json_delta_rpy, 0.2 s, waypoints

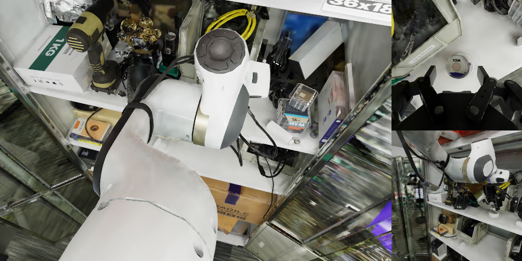R 739 -94 389, 49 -6 -87, -60 -75 -29, 75. Camera 272 -87 946, 53 8 -84, 17 -99 1

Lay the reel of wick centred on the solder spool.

{"arm": {"position": {"x": -17.9, "y": 1.7, "z": 32.0}, "rotation": {"roll": 0.1, "pitch": 0.1, "yaw": 0.0}, "grip": 0.87}}
